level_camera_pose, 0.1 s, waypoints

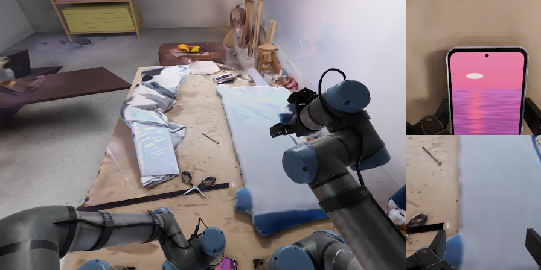R 296 509 494, -6 88 47, 100 4 6, 87. L 23 922 170, 0 100 0, 31 0 95, 79. Camera 936, -1 71 70, 100 2 0
R574627373494588547600504506087 L506730292500600500531500595079

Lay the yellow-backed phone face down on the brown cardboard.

R563626372476589539596527500087 L504714298500600500531500595039
